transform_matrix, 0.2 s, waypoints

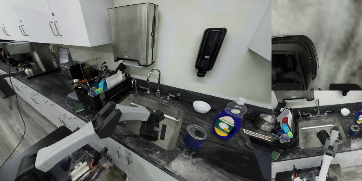R 487 -194 71, 15 4 -99, -97 -17 -15, 10. Camera 73 -404 721, 72 46 -52, 52 -85 -3
matrix: 0.177 -0.973 0.147 0.487 -0.984 -0.173 0.043 -0.194 -0.017 -0.152 -0.988 0.071; gripper: 0.010

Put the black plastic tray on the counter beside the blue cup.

matrix: 0.115 -0.987 0.114 0.483 -0.993 -0.113 0.029 -0.191 -0.016 -0.116 -0.993 0.052; gripper: 0.011
